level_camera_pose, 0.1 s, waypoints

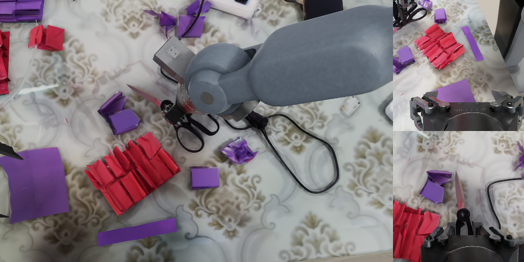R -45 860 344, -26 94 21, 63 0 77, 30. L -311 798 176, 50 86 -6, -11 0 -99, 100. Camera 925, 0 94 33, 100 0 0
R489715336474594521563500577030 L422700294550586494489500401100

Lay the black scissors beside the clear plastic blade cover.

R496711339472594520558500582012 L422699294550587493487500401100
